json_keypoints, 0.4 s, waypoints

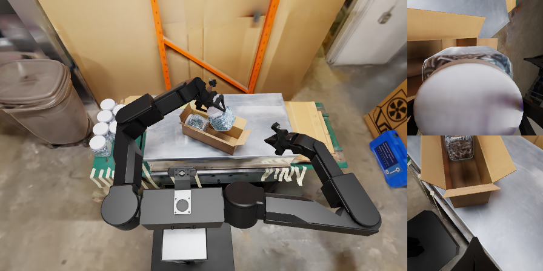R 309 -374 369, 48 57 -67, 77 -64 1, 0. L 447 -145 430, -20 -59 -78, -40 -68 62, 91. Camera -185 -48 1254, 52 -3 -86, -4 -100 2
{"right": {"points": [251.8, -441.5, 450.0, 301.7, -367.3, 369.3, 317.1, -380.1, 369.5]}, "left": {"points": [471.5, -74.0, 523.9, 425.4, -182.9, 464.6, 469.6, -107.5, 395.9]}}

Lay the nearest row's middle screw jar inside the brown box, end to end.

{"right": {"points": [251.9, -441.7, 450.0, 301.8, -367.5, 369.3, 317.1, -380.3, 369.5]}, "left": {"points": [460.5, -85.5, 540.7, 416.8, -190.7, 480.3, 456.5, -129.8, 419.6]}}
